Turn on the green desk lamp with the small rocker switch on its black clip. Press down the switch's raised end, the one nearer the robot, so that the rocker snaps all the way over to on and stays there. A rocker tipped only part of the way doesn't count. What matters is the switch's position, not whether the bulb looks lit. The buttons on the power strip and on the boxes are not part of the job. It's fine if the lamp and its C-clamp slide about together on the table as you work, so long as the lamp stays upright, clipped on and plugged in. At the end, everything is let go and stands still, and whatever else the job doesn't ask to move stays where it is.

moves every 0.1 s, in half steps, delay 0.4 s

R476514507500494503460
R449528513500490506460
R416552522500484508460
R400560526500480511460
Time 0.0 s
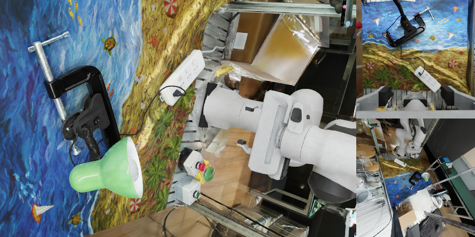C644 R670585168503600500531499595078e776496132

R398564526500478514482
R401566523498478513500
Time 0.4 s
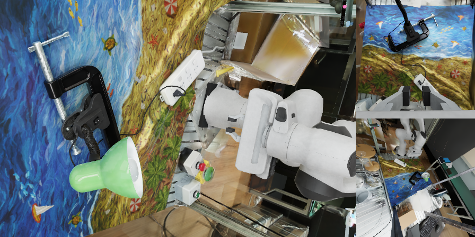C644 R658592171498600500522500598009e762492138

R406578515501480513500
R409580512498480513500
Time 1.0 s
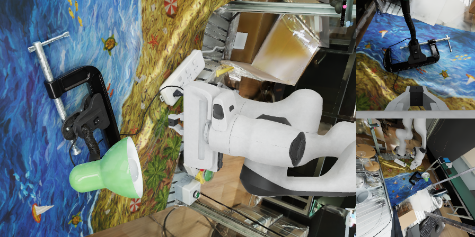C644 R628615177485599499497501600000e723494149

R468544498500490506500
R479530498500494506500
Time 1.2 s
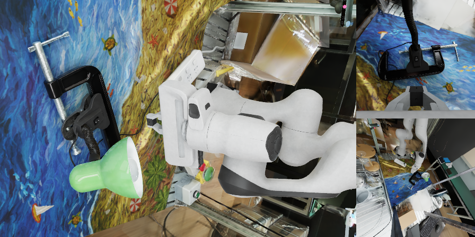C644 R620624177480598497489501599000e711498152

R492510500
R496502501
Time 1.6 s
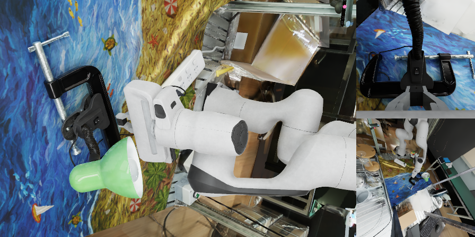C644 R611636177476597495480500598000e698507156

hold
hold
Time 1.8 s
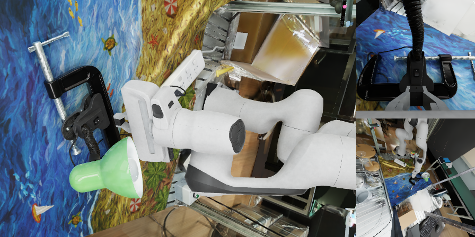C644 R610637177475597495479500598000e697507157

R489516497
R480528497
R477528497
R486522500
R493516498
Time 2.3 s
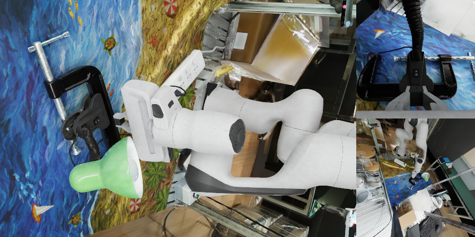C644 R610637177475597495479500598000e697508157

R494518500
R493518501
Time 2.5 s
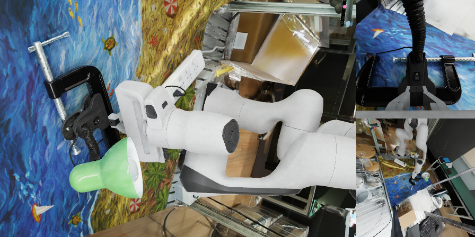C644 R608641177475597495479500598000e695510158

R494510500
R497510500
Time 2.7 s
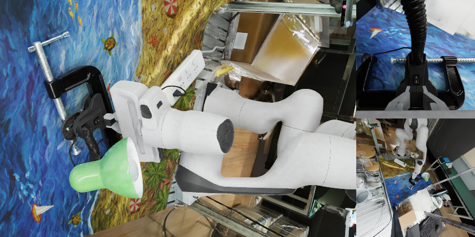C644 R607642177475597495479500598000e693512158

R500512500
R499510501
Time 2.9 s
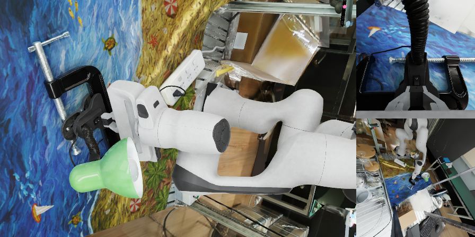C644 R607644176475597495479500598000e692513159

R499508501
R497506500
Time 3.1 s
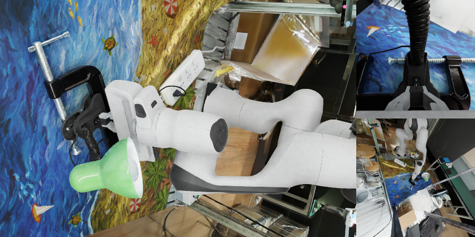C644 R606645176475597495479500598000e691514159

R499506501
R497506500
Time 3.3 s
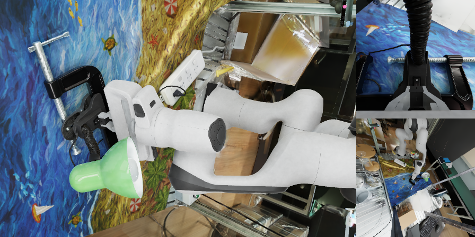C644 R606646176475597495479500598000e690514159

R497504500
hold
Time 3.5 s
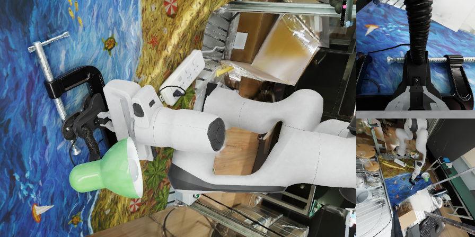C644 R606647176475597495479500598000e690515159

hold
hold
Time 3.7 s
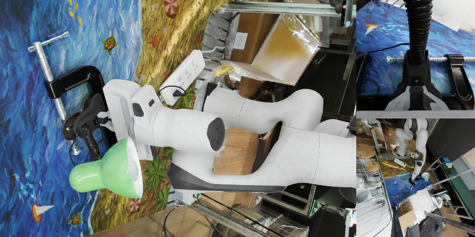C644 R606647177475597495479500598000e690515160

R501490501
R501480501
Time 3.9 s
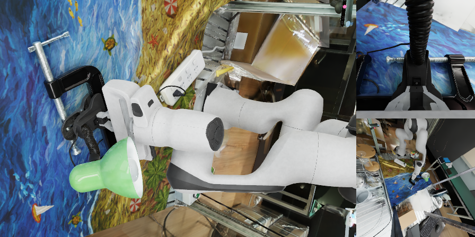C644 R606647176475597495479500598000e690515160

R514448503500500500540
R528428503499500499540
R542416507500500497540
R547422508500500497540
R539444506501500499531
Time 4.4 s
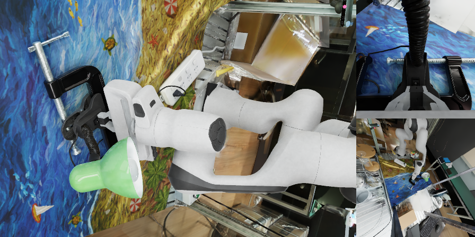C644 R606645177474596495479500598004e692513159

R531460503500500500518
R516486502
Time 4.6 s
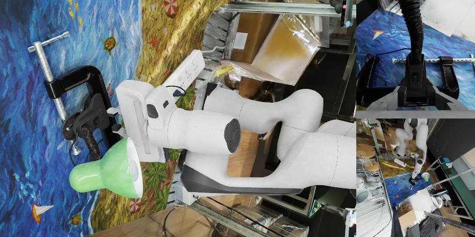C644 R609636177474596495479500598039e697508157

R507496502
hold
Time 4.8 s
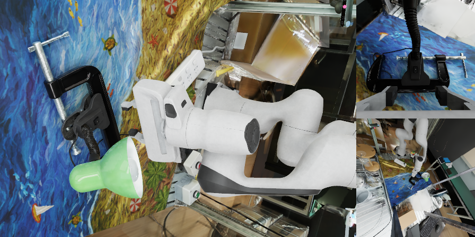C644 R614627178474597495479500598077e705502155

hold
hold
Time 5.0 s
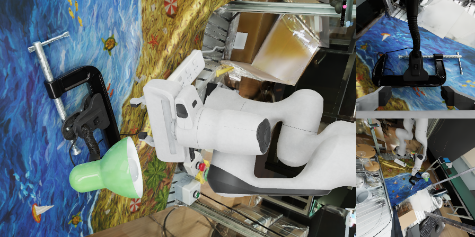C644 R616625179474597495479500598078e708500155

hold
hold
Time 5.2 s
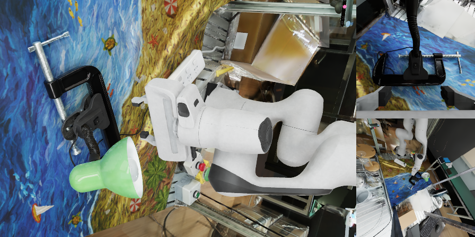C644 R616625179474597495479500598078e708500155

hold
hold
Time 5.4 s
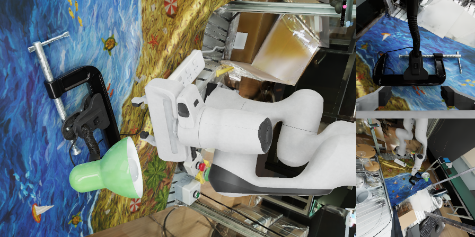C644 R616625179474597495479500598078e708500155

hold
hold
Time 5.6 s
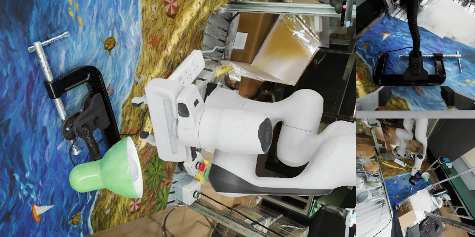C644 R616625179474597495479500598078e708500155

hold
hold
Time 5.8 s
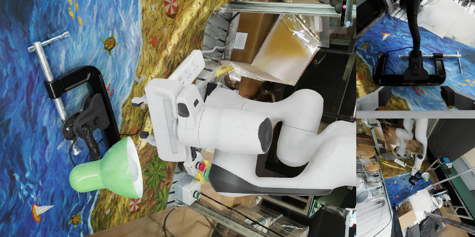C644 R616625179475597495479500598078e708500155

hold
hold
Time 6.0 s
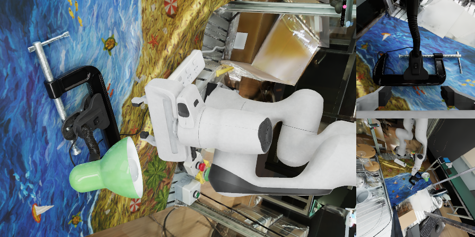C644 R616625179475597495479500598078e708500155

hold
hold
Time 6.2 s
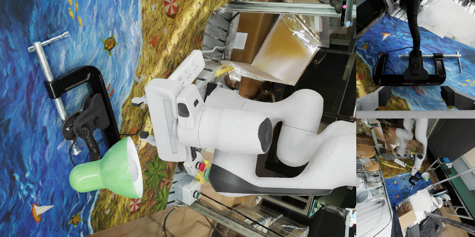C644 R616625179475597495479500598078e708500155

done
